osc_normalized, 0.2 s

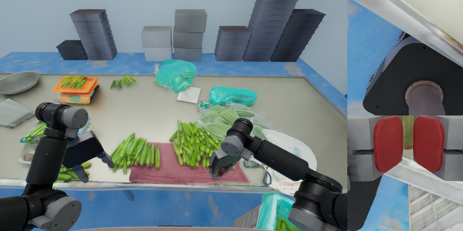R 400 -226 56, 0 0 -100, 34 -94 0, 12. L 384 376 136, -1 0 -100, 53 -85 -1, 106. Base. Head 0 47. Camera 77 2 864, 69 1 -73, 0 -100 -1

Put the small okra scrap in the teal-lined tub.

[-0.003, -0.008, 0.007, 0.000, 0.000, 0.000, 0.78, 0.000, 0.000, 0.000, 0.000, 0.000, 0.000, -1.00, 0.000, 0.000, 0.000, 0.000, 0.000]
